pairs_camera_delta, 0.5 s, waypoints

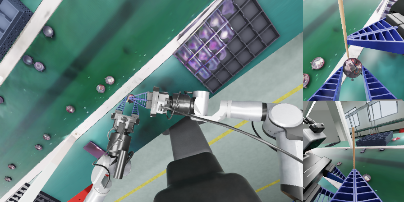R -82 -11 613, -99 -10 -9, 11 -98 -17, 2. L -93 -5 680, 21 -94 28, 96 25 11, 41. Camera 706, 0 42 -91

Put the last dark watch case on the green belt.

R: position x=-1 y=+0 z=+8 grip=-2 | L: rotation rx=+0.1 ry=+0.0 rz=+0.1 grip=-19
